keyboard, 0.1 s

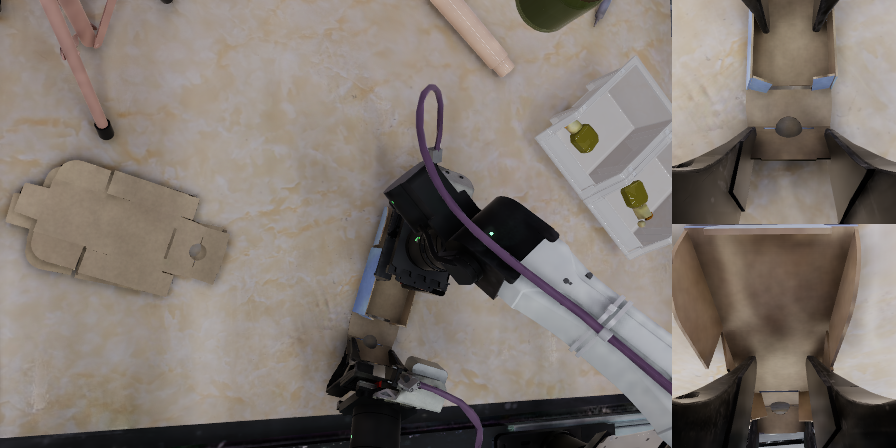R 251 689 -27, 0 100 -2, 95 -1 -30, 41. L 215 679 -132, 25 51 82, 96 1 -30, 56. Camera 703, 24 97 6, 97 -24 0

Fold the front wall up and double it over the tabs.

R> x1 L> x1
